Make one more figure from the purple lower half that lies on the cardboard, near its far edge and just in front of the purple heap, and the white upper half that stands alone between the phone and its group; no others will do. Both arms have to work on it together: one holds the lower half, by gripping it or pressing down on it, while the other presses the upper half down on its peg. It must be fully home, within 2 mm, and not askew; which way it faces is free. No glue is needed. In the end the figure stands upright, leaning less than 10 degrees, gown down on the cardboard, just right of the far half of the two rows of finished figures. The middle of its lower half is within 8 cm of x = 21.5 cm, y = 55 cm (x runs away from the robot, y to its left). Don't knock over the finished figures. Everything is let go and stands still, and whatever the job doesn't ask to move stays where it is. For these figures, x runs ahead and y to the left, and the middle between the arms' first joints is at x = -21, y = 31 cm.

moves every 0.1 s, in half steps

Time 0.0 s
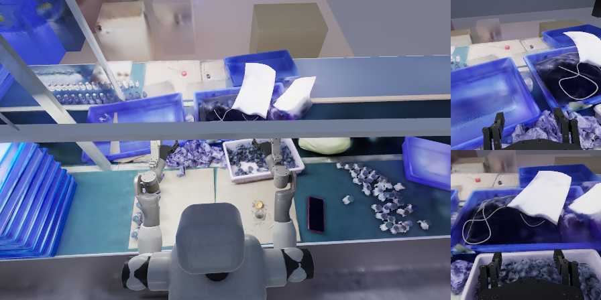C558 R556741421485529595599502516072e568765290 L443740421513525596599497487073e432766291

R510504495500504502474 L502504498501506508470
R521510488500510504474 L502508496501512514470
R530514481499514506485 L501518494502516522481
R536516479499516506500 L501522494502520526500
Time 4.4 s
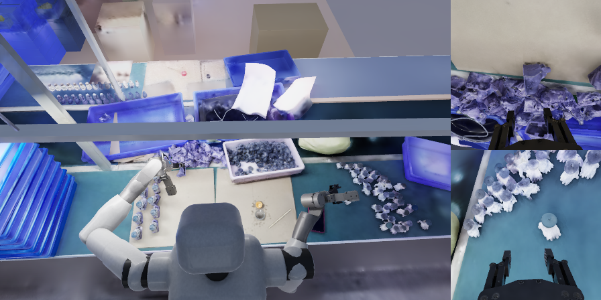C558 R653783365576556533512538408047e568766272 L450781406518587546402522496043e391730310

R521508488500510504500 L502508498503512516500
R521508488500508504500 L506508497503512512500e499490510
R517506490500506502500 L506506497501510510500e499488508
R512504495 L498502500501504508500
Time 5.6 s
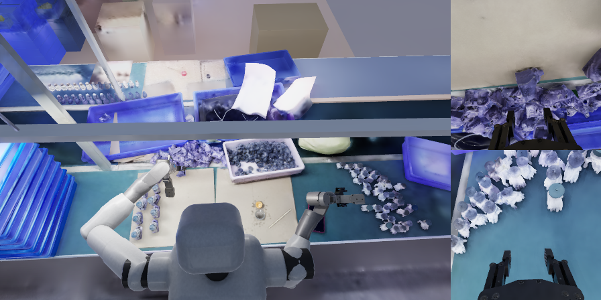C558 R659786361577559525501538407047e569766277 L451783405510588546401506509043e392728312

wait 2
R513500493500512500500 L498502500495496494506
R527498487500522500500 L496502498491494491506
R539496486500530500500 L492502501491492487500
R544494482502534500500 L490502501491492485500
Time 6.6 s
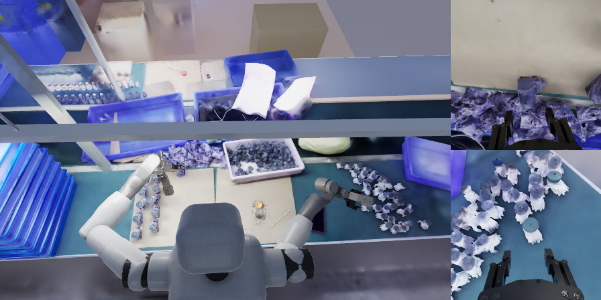C558 R676785353581558489461539416047e571762299 L449787404522591535403524497048e392728312

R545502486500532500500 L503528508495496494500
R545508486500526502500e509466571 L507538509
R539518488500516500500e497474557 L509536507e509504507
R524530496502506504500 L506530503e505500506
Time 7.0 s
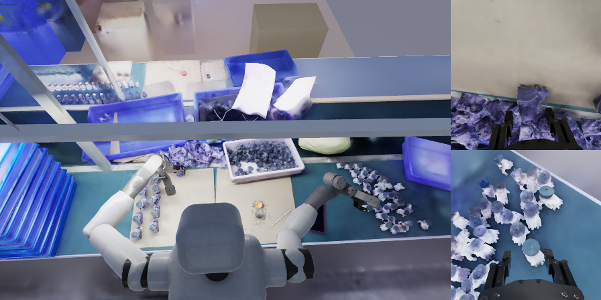C558 R684787350578558477448539424047e574756310 L450793406523591534404526496048e394730314

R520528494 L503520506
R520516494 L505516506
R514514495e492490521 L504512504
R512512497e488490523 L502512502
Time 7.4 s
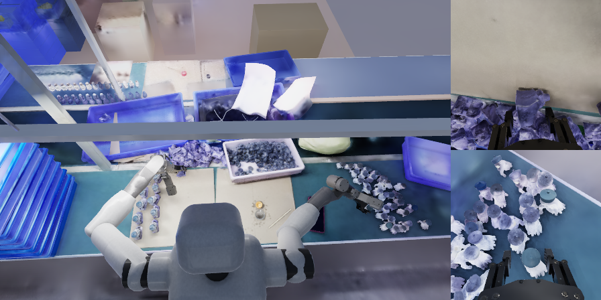C558 R688790348578557476448539424047e575755312 L451795407523591534403526496048e395730315

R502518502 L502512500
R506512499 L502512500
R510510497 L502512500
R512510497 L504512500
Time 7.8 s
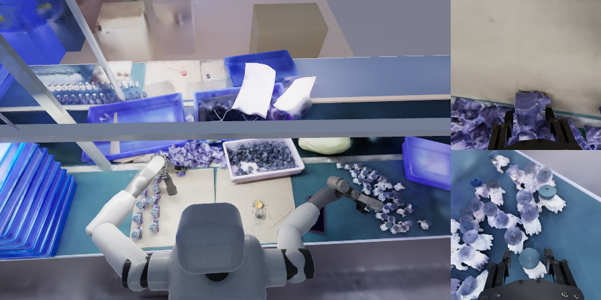C558 R690793348578558476448538424047e575754313 L451797407523591534403526496048e395731315

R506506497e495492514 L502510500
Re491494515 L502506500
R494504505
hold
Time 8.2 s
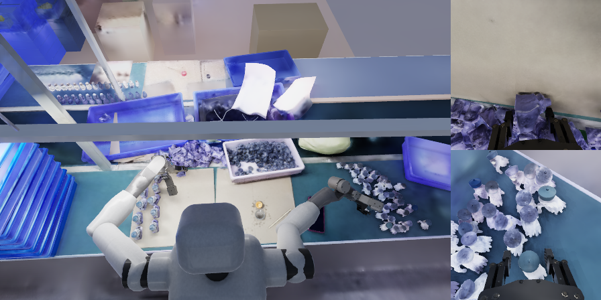C558 R690793348578558476448538424047e575753314 L451798408523591534403526495048e396731315

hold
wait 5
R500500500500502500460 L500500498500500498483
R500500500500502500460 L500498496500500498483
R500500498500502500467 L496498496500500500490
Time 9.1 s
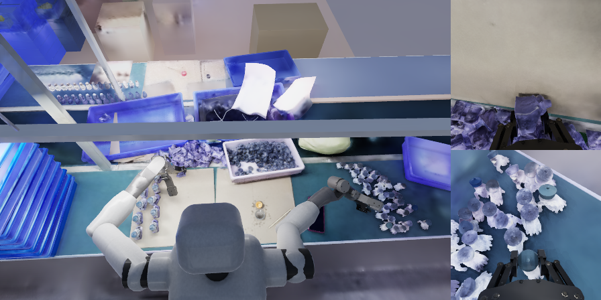C558 R690793348578558476448538424028e574753315 L452798407523591534404526496033e395731315

R500500498500500500473 L498496498
R500500498500500500473 L499496494
R500500498500500500473e491496511 L499494488
R498494500e489494513 L498494478
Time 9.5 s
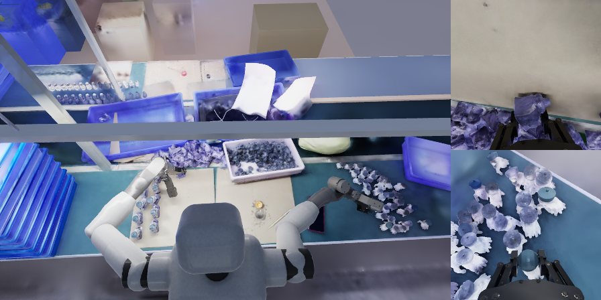C558 R690793347578558476448538424027e574753315 L452798405523591534404526496032e394731314

R494490505 L497496472
R494462501 L498500478
R490438499 L499502484
R492440503 L499502490
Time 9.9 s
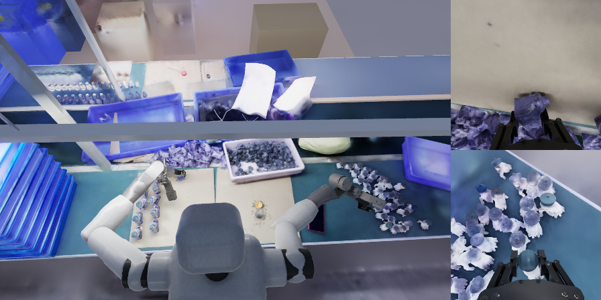C558 R689785348577559476447538424027e571753317 L451797401524591534404526496032e392730311

R481446512499492494490 L499502494500498500510
R470444519497484490490e450508501 L498500496500498500510
R458448526495476486490e440518486 L500500504500500500506
R453456531495470486490 L501500512
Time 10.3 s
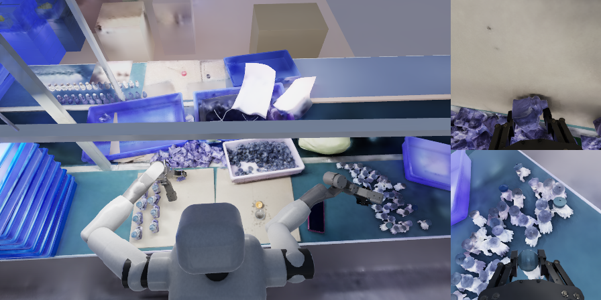C558 R682774353584553486461540417028e563755315 L451798401523591534404526495041e392731311

R471476517495482490490 L503496512
R477478512495486490490 L503496516
R474472519495480488490 L504498522
R470474519493480491490 L506498522
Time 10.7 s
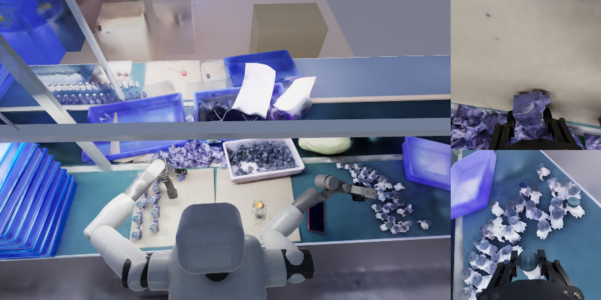C558 R676769357588547496476539411028e558759309 L452798404523591534404526495041e394731313

R483486508495490494490e505516467 L505496514
R487486507497492494490e513516467 L503496506
R490482505495490492490 L500496504
R489484507497490494490
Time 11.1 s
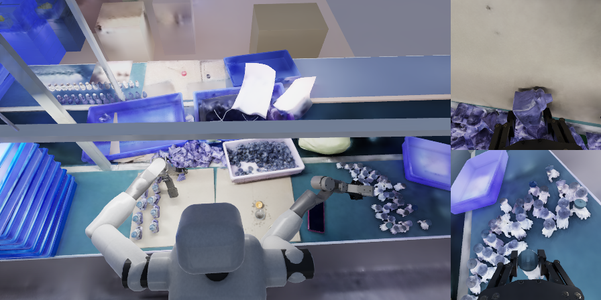C558 R673767359590543502483538409028e558761303 L452798405523591534404526495041e395731314

R489488507497492494490
R489490507498494496490e512510475
R490490505498494496490e515510472
R496484502497494492490
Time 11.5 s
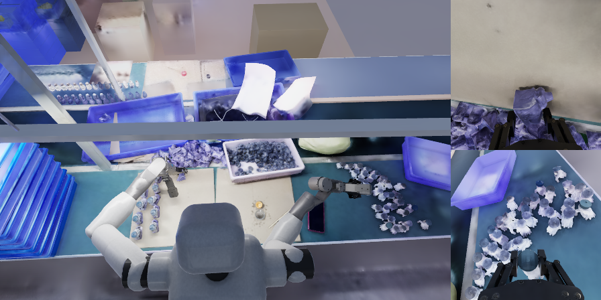C558 R670765361591541506489538408028e559763299 L452798405523591534404526495041e395731314

R492488505497494494490
R496492502
R500496500e509504489
Re509502491
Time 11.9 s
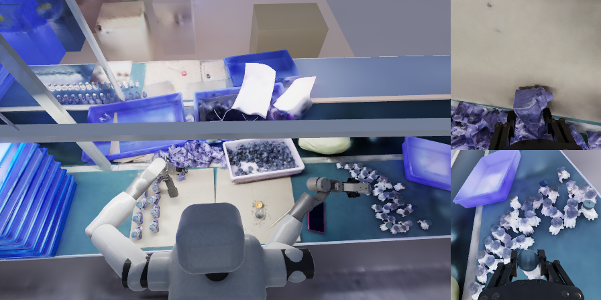C558 R669764362591540508491538408028e560763298 L452798405523591534404526495041e395731314

R504494496
R502496498
R502496498
hold
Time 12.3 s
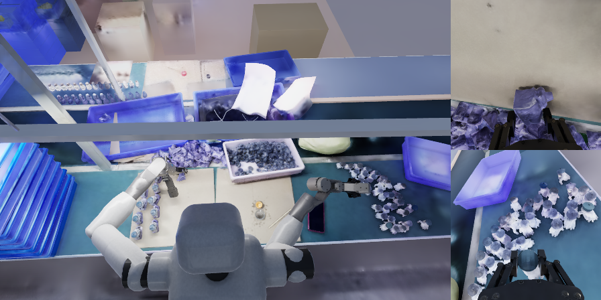C558 R670764362592539507491537408028e561764297 L452798405523591534404526495041e395731314

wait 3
L500500502
L501500506
L500500504500500500460
L500500502500500500460
L500502500500500500471
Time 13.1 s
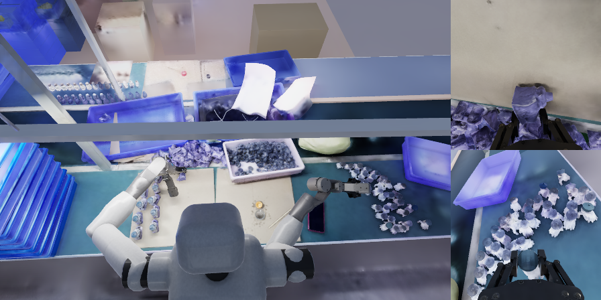C558 R670764361592539507491537408028e561764297 L452798406523591534404526495030e395731314

L500500500500500500471
L500500500500500500471
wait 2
L503484488
L506466477
L506458475
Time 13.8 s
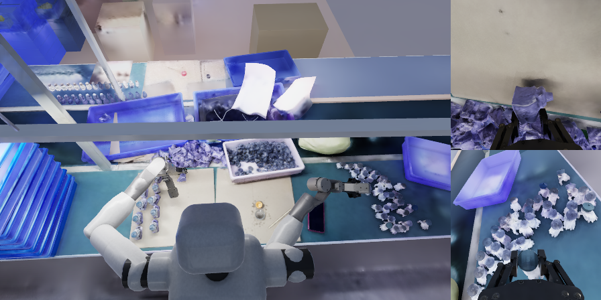C558 R670764361592539507491537408028e561764297 L454794403523591533404527495030e394730313

L506456477
L503472488
L500488500
L496498500
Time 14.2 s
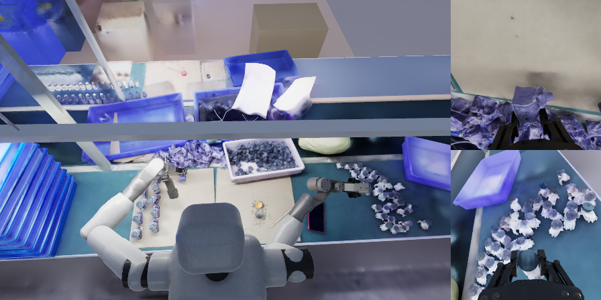C558 R670764361592539507491537408028e560764296 L454789400524591534404527495030e392729312

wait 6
R487496507500488498490 L501494488496492496490
R475490514497476494490 L504488474489486491490
R461488516497470492490 L505480463487482487490
R456486518497466490490e520514414 L502478458485478485490
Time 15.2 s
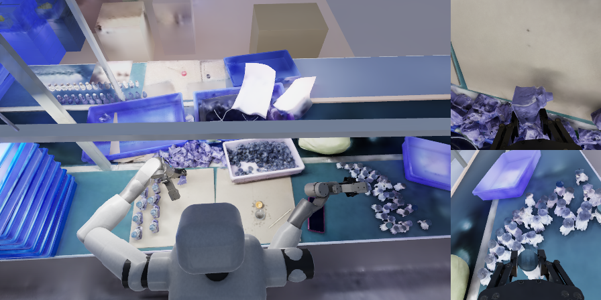C558 R664761365590536523509537408028e560766288 L455786394527592529407533482030e389727310

R452486519495464490490e533510404 L504478457485476485490
R454482518493462487490 L504478459484476483490e476472484
R450484521495462488490 L506478459482478484490e474466484
R450486519495464488490 L500478462483478486490
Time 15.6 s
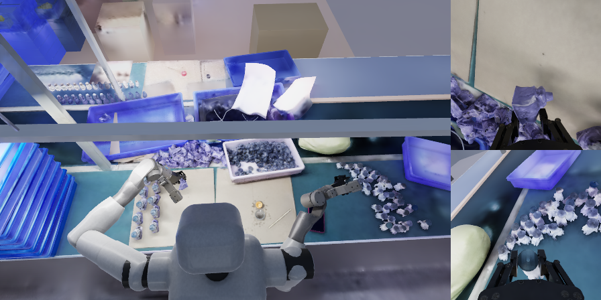C558 R654757370583530546537532413028e565766271 L456782386534591522417540461030e385723306

R450484519495464488490e543486420 L505478463484480483490
R448486519493464489490e551480421 L505478465484480481490
R446484519493462487490 L505482465482478482490
R442488520493462489490 L503482468482478484490e482470482
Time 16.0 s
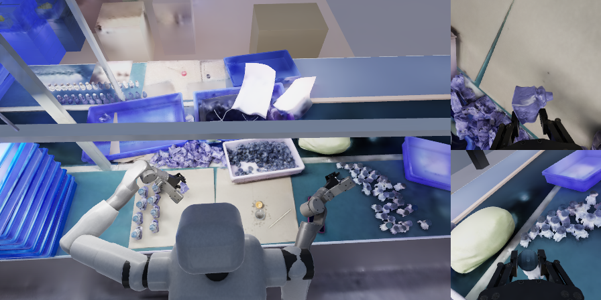C558 R642754375570525567562525425028e573763258 L458777378543588517431545443030e382720301

R443486517493464487490 L505482469482480482490e482468482
R441486518493464487490 L504480474482482482490
R439488518493464489490 L504482474482482482490
R439486518493464489490 L506482475482480482490
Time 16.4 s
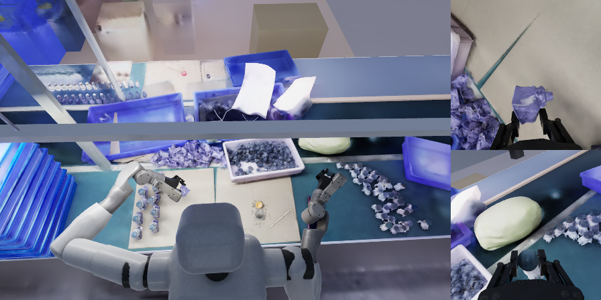C558 R629750379552523582581516444028e580758249 L459773372554583512447544428030e379715297

R439484518493464489490 L506484477480480480490
R437486518493466489490 L506484477480482480490
R435486516493466487490 L504486482482482480490
R433486516493464487490 L506486481482482480490
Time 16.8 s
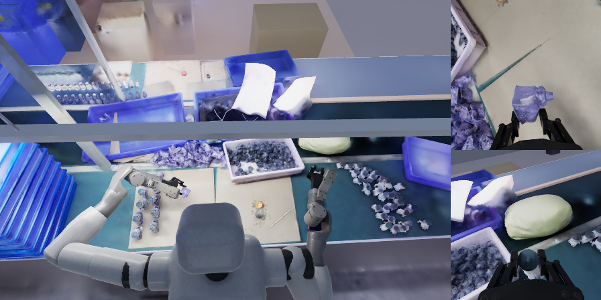C558 R616747383531524592594507467028e588752244 L461769367565575508465540415030e377713292

R435486516491466489490 L506488481480482480490
R437486516491468489490 L507486485480482480490
R435484516493468489490 L505488487480482480490
R433486516493468489490 L505488489480484480490
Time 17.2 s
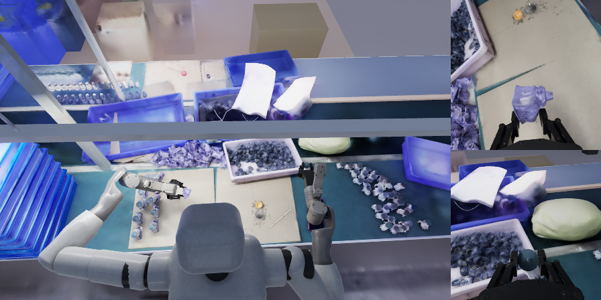C558 R602744387510528596599498490028e598747245 L463766364575565506481531407030e376711289

R433486516493470489490 L505490489478484480490
R433486516493470489490e539482528 L505490493478484480490
R429484515493470491490 L506490495478484480490
R431484515493470491490 L508490495478484480490
